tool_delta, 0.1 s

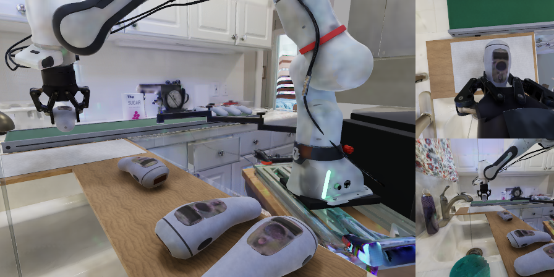R -414 106 709, -16 94 31, 86 -2 51, 60. Camera 237, 0 22 97, 100 0 0

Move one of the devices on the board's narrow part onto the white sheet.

R511477547507499489460
